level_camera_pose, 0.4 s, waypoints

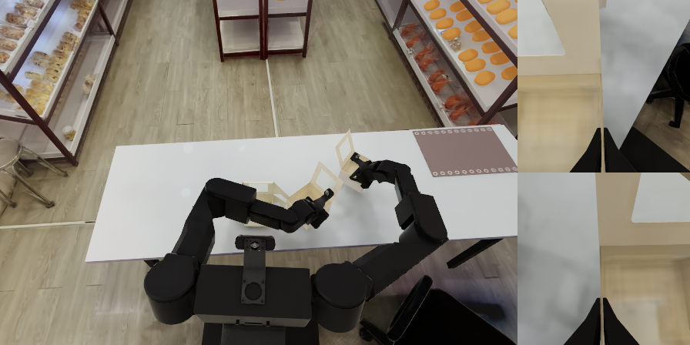R 372 1081 705, -47 81 36, 61 0 80, 2. L 213 1050 526, 49 79 37, 60 0 -80, 2. Camera 1240, -1 83 56, 100 2 0
R593770426453581536561500580002 L553762382549579537560500420002

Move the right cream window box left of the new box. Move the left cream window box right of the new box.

R592770426453581535560500580002 L553779382547580537561500421002
